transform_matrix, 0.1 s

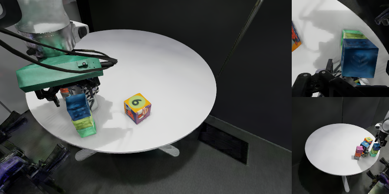R 395 -132 163, -1 0 -100, -82 57 1, 84. Camera 247 -426 493, 61 29 -74, 50 -87 7
matrix: -0.566 -0.824 -0.013 0.395 -0.824 0.566 0.005 -0.132 0.003 0.014 -1.000 0.163; gripper: 0.084

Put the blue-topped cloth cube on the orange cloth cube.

matrix: -0.395 -0.919 -0.001 0.419 -0.919 0.395 0.000 -0.106 0.000 0.001 -1.000 0.208
